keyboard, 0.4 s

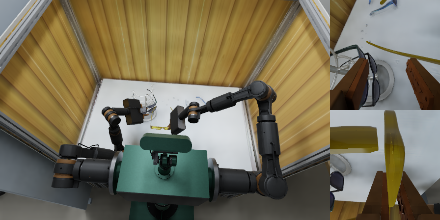R 46 1040 520, -41 91 3, 1 3 -100, 6. L -94 982 595, 62 67 41, 22 36 -91, 30. Camera 1198, 2 85 53, 100 -2 0

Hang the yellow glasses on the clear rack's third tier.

R> r1 w1 x5 L> d15 f6 s13 k3 e4
